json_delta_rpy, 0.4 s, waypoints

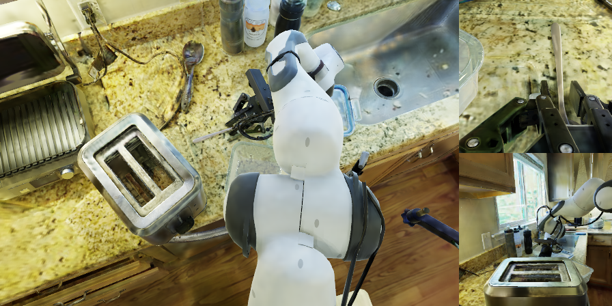R 637 -115 14, -8 78 -62, 99 10 0, 28. Camera 216 6 883, 37 -10 -92, -26 -97 0

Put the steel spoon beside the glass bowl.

{"arm": {"position": {"x": -5.4, "y": -1.9, "z": 5.9}, "rotation": {"roll": 0.7, "pitch": 0.5, "yaw": 0.8}, "grip": 0.31}}
